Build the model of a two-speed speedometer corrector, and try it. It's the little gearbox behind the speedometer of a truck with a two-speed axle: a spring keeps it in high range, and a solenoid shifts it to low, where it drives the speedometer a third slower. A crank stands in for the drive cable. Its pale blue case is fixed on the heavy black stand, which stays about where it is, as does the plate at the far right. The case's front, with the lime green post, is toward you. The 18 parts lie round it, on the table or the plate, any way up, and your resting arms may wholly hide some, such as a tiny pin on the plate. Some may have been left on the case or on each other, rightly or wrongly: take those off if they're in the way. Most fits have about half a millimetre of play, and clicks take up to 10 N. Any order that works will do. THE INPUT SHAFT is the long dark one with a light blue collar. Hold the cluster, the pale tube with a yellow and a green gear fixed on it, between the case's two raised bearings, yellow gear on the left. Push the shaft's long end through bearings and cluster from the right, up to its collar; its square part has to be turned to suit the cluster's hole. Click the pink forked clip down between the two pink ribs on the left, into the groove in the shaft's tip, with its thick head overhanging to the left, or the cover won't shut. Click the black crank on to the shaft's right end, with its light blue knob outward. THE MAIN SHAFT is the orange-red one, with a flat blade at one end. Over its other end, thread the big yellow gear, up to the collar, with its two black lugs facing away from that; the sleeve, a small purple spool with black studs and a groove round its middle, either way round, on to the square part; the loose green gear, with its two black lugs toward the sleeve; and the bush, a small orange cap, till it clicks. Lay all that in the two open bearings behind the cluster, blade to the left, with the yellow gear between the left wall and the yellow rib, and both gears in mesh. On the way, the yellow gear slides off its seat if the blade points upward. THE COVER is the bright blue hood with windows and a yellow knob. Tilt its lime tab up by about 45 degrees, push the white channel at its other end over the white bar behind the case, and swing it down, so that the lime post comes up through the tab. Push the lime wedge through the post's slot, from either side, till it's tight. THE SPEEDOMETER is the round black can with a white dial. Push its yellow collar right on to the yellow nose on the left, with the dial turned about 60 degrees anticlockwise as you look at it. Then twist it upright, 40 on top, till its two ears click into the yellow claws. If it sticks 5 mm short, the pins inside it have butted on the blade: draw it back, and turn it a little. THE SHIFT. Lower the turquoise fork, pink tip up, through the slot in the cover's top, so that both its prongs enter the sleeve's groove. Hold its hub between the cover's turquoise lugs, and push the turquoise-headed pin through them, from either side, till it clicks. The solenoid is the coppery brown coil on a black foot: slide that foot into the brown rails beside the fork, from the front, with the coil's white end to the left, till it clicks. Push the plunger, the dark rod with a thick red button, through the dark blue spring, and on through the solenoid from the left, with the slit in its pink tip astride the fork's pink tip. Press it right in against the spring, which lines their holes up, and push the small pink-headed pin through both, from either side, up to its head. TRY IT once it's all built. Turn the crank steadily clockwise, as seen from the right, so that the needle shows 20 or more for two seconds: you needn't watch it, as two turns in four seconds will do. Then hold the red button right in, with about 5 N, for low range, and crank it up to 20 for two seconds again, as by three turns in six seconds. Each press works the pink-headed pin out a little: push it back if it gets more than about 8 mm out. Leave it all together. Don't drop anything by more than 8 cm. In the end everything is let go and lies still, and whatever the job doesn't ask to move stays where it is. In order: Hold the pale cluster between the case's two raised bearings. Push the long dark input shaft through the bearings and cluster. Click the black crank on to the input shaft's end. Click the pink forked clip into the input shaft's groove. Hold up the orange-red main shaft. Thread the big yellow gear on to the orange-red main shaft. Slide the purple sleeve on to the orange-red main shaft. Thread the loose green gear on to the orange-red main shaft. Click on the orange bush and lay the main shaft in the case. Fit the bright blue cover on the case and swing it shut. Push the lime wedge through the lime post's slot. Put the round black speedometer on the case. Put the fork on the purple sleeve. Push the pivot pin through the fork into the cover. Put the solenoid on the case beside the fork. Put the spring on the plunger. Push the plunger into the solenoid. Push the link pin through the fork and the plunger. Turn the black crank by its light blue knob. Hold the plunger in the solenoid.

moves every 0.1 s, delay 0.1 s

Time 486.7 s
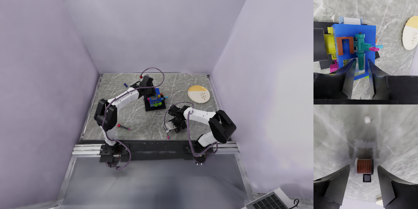C557 R549728350498600499447499585060 L498692405532572562586450513027

hold
hold
hold
R500500499500500500460
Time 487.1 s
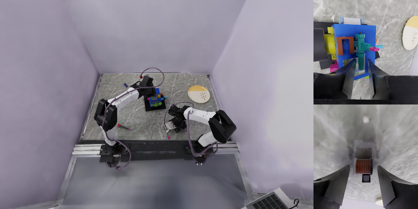C557 R549728350497600500447499585060 L498692405532572562586450513027

R500500499500500500460
R500500499500500500460
R500500499500500500467
R500500499500500500467
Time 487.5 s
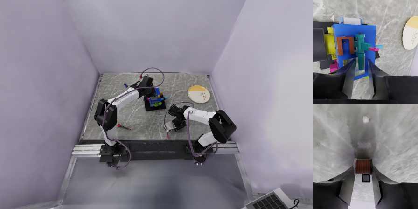C557 R549728350497600500447499585034 L498692405532572562586450513027

R500500499500500500467
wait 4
R501487500 L496489498
R501474499 L492477495
R497456503506504501490 L482464494505505498500
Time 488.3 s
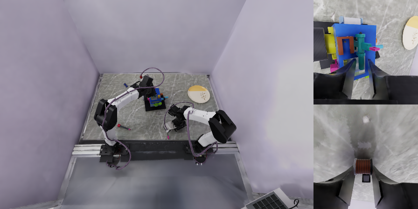C557 R550728349498600499447500585034 L497692404531573561586452515027

R490440508512508504490 L476452495511509495500
R487436513517512505490 L474450499519514493500
R487440512518514505490 L478450502525517490500
R493454509514514503490 L492456506525517490500
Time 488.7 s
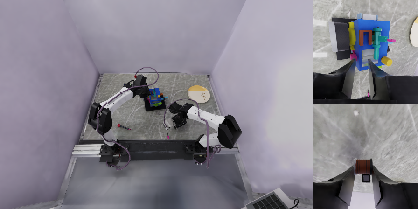C557 R545712352492599512452486587034 L483688399530574560588455512027

R493457511514515504490 L496463512529518490500
R490455514516516506490 L496466516532519490500
R489458514515514506490 L498467516530517490500
R485454517517515508490 L494465518534517491500
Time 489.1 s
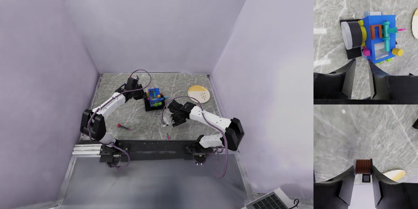C557 R542703354491597523462475589034 L475691396537569562588453499027

R484453519518516510490 L495463521538518491500
R487460517515514509490 L499465518535516492500
R483458519516515511490 L495468519537516494500
R481455522518517513490 L495468521541517495500
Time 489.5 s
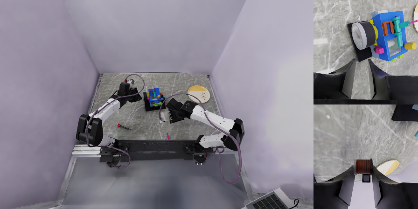C557 R538694357489593535473463589034 L468694396543560568587453486027

R475450525520518516490 L490474518544519497500
R471449528521519519490 L486477518545518499500
R469453530521520520490 L489473520548518501500
R468456531521520521490 L492470520550519503500
